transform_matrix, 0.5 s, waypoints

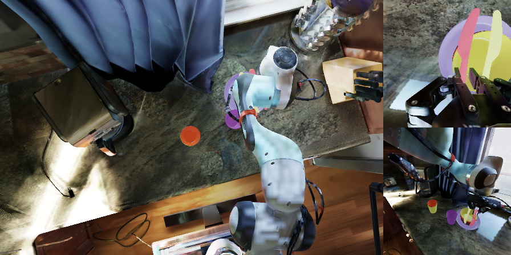R 649 -294 86, 0 1 -100, -18 98 1, 23. Camera 461 27 1300, 7 -2 -100, -24 -97 0
matrix: -0.983 -0.183 0.002 0.649 -0.183 0.983 0.007 -0.294 -0.003 0.007 -1.000 0.086; gripper: 0.023

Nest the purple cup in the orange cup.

matrix: -0.997 -0.074 0.001 0.627 -0.074 0.997 0.000 -0.273 -0.001 0.000 -1.000 0.142; gripper: 0.027
